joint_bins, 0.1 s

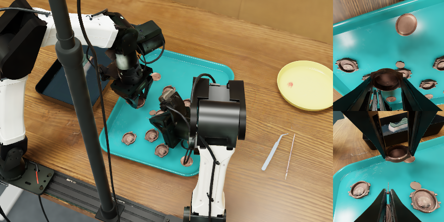R joints 17 104 24 37 -55 -28, 257 -23 50, 16 91 -38, 96 -23 -13, 2. L joints -33 107 76 -55 7 -112, 288 36 75, -2 -15 -99, 97 -22 2, 37. Camera -343 -303 999, 55 22 -81, 38 -93 0

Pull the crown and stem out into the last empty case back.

127 121 135 100 131 114 0 128 130 124 133 128 128 69
